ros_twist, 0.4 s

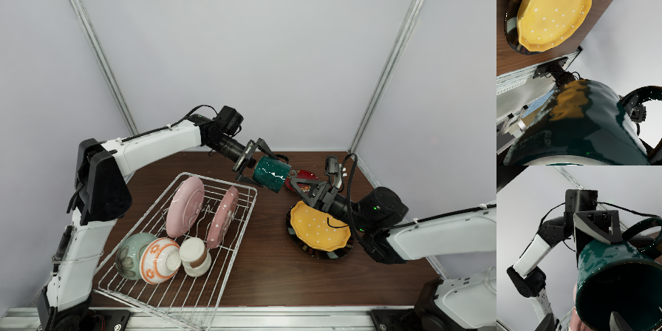R 251 -117 245, 45 86 24, 66 -14 -74, 43. L 311 -51 234, -36 -85 -38, 56 -52 64, 85. Camera -87 6 582, 77 0 -63, 0 -100 0

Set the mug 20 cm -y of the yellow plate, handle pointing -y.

right_twist: {linear: {x: 0.022, y: 0.034, z: 0.011}, angular: {x: 0.00, y: 0.01, z: 0.00}}
right_gripper: {position: 0.044}
left_twist: {linear: {x: 0.000, y: 0.000, z: 0.000}, angular: {x: 0.00, y: -0.01, z: 0.00}}
left_gripper: {position: 0.044}
